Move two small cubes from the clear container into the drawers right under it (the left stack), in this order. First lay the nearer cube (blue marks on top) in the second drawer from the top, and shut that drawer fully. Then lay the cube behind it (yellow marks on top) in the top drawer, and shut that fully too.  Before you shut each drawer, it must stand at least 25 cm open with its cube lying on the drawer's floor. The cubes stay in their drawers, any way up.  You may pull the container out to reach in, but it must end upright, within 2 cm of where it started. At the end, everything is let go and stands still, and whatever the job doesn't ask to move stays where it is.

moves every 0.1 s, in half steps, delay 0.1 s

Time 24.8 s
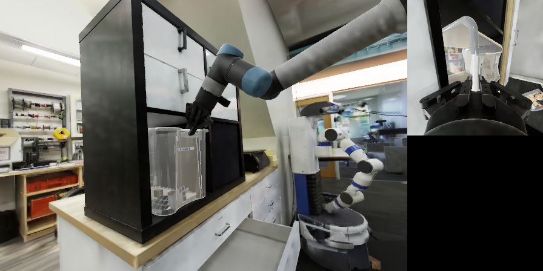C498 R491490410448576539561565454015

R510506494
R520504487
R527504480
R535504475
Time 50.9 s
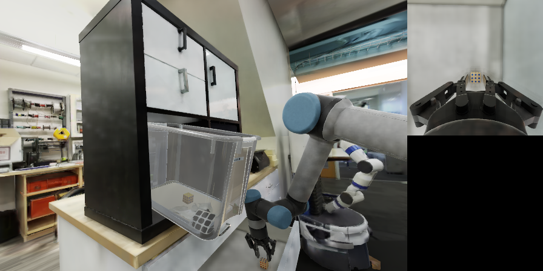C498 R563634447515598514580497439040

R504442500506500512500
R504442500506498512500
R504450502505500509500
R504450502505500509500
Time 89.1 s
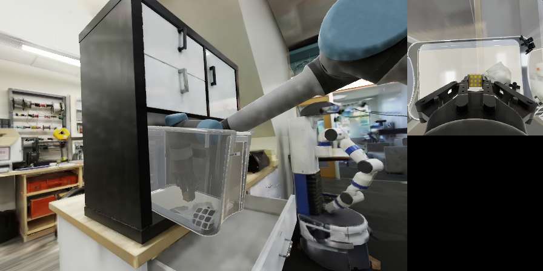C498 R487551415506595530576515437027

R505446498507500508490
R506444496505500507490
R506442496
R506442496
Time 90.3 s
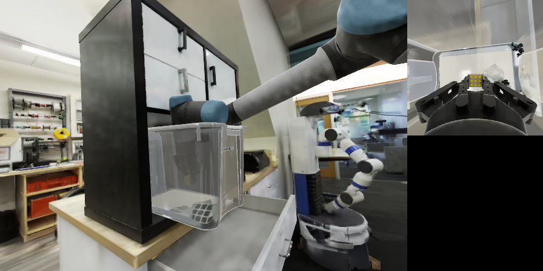C498 R489535413502595533576520438027

R504458497
R503468499
R503478499
R503484499
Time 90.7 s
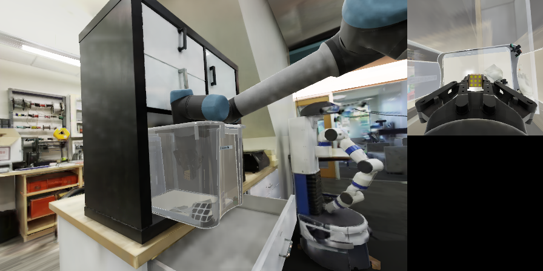C498 R489531413501594533575521438027

R503488499
R501490498
R501490498
R500494500
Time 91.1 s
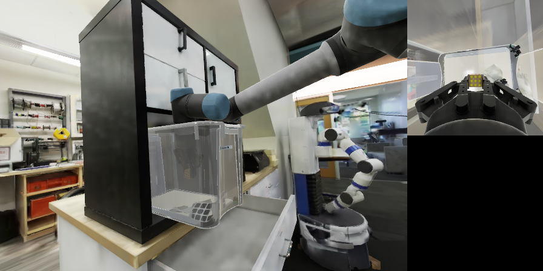C498 R489530413501594534575521438027

R500496500
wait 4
R509486504
R534450512496500505490
R576394521493498510490
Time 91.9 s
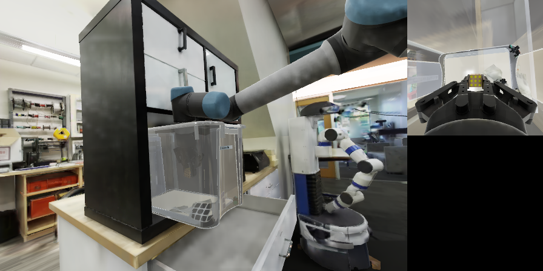C498 R489529413501594534575521438027

R627334526489496517490
R678280522487494523490
R653316514489494519490
R685292498489492523490
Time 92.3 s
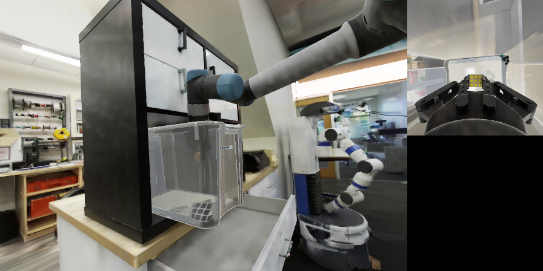C498 R502511416495595530575524438027

R639350492494494517490
R671326474494492522490
R698312449496490527490
R663348452498492523490
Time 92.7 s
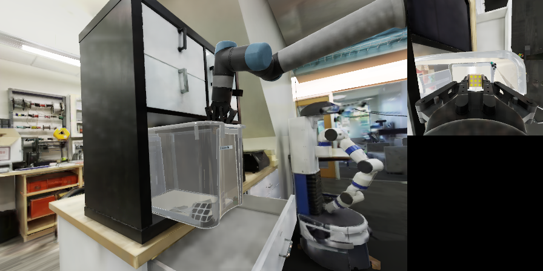C498 R521489415486595527574528439027

R680342431500490527490
R678352413502490528490
R673362399504488529490
R655382400506490525490
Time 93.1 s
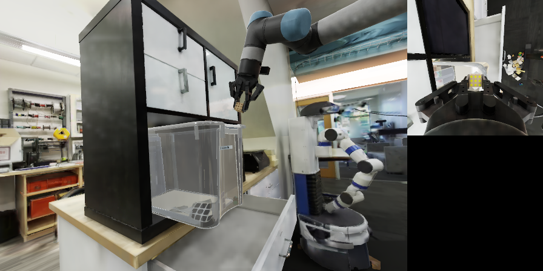C498 R543469408474593526573536442027

R619414415506492521490
R577446442503494512490
R544472464501496507490
R522488482
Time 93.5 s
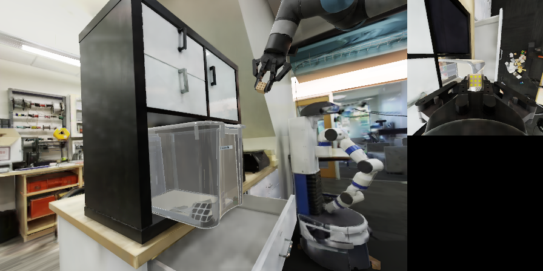C498 R558457398465590527572544446027

R511498492
R504502497
R503504499
R500504500
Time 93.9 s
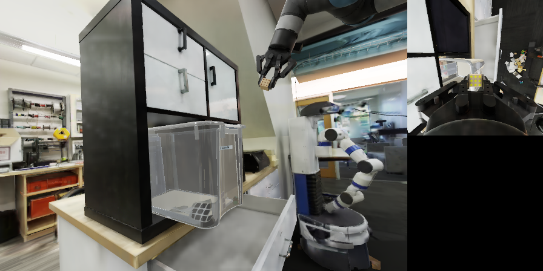C498 R560455396464589526572545447027

hold
hold
R497510512
R490538539500502496490
R481580580499504488490
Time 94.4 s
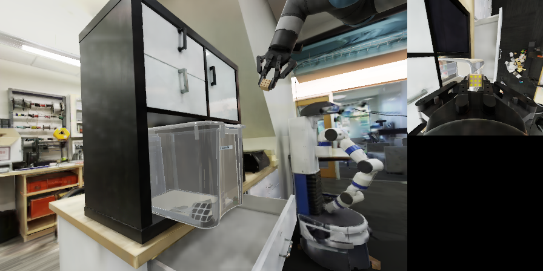C498 R560456396464590526572544446027

R472636626498506481490
R466698668497506474490
R472670640497506479490
R471718657498506472490
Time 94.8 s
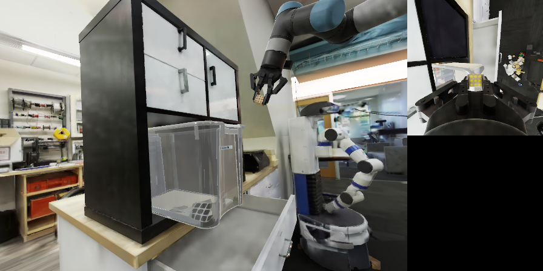C498 R558470409470592526573539445027

R480666615499504479490
R482722634497504474490
R486674598499502479490
R491738616498502472490
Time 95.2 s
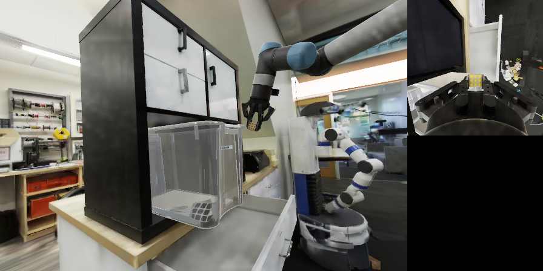C498 R555492426480595525576531443027

R494688586499502479490
R499752598498502472490
R501698572497502479490
R510756576498502472490
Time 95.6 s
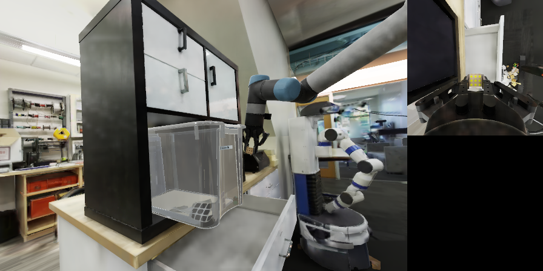C498 R555518438490596525578523441027

R510700554497502479490
R521750552497502474490
R533784543497502470490
R527734531497500474490
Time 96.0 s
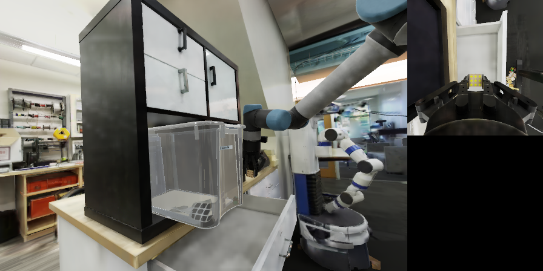C498 R556545446500597524579515440027

R537750520498500472490
R541738507497500474490
R541720498498500477490
R535680492498500481490
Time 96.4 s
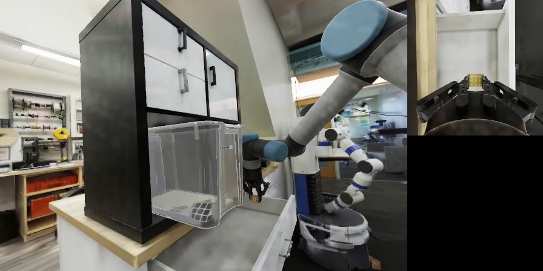C498 R561574449511597522580505440027

R524624492500500487490
R514576494500500491490
R506540496
R501520498
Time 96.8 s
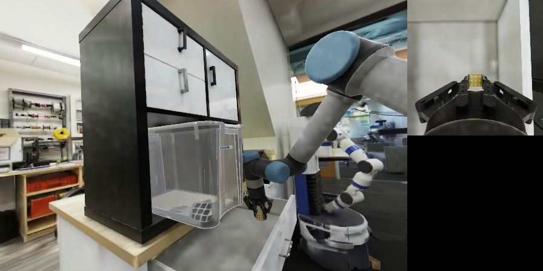C498 R565591449517596522580500439027

R499512497
R496506498
R496504498
R496502500
